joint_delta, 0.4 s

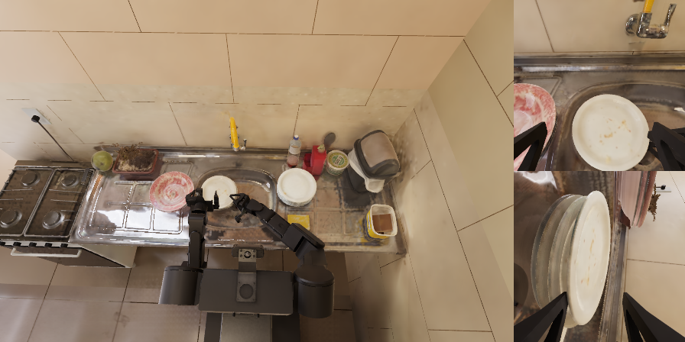R joints -33 8 60 -62 61 -3 -16, 487 111 7, 46 86 -21, 9 19 98, 52. L joints 3 -6 2 121 6 1 -55, 441 226 173, 93 -1 -37, -1 -100 -1, 99. Camera -90 -38 1305, 50 2 -87, 2 -100 -1

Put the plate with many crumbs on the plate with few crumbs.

R499505501496500504502519
